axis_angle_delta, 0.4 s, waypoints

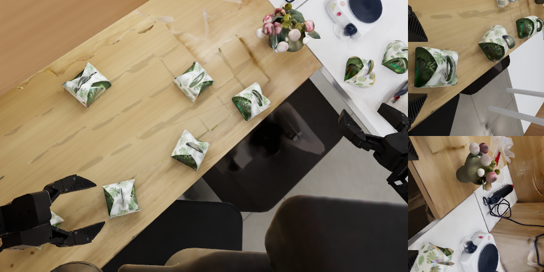R 378 -336 130, 79 24 -57, 27 -96 -3, 108. L 113 226 72, 25 -71 -66, -94 -33 0, 70. Camera 112 215 841, 20 -25 -95, 6 -96 27

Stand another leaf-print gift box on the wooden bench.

left position: 1.6 -4.6 -3.9; rotation: 0.09 -0.31 -0.95 0.9; gripper: 6.5
